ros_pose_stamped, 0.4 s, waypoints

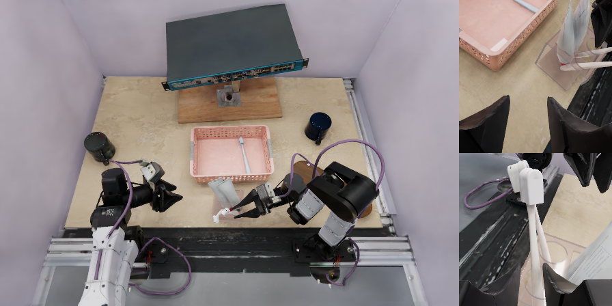R 104 -17 99, -30 95 -2, 94 30 13, 22. L 160 177 133, 47 -82 -34, -79 -56 25, 42. Camera -160 17 970, 48 -1 -88, 0 -100 1
right_pose: {position: {x: 0.1045, y: -0.0168, z: 0.0992}, orientation: {x: -0.382, y: -0.603, z: -0.450, w: 0.537}}
right_gripper: {position: 0.0222}
left_pose: {position: {x: 0.1599, y: 0.1765, z: 0.1330}, orientation: {x: 0.756, y: -0.311, z: 0.455, w: 0.354}}
left_gripper: {position: 0.0420}

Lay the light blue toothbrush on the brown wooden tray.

right_pose: {position: {x: 0.1347, y: -0.0709, z: 0.1256}, orientation: {x: -0.485, y: -0.590, z: -0.437, w: 0.475}}
right_gripper: {position: 0.0218}
left_pose: {position: {x: 0.1598, y: 0.1765, z: 0.1330}, orientation: {x: 0.756, y: -0.310, z: 0.454, w: 0.355}}
left_gripper: {position: 0.0419}
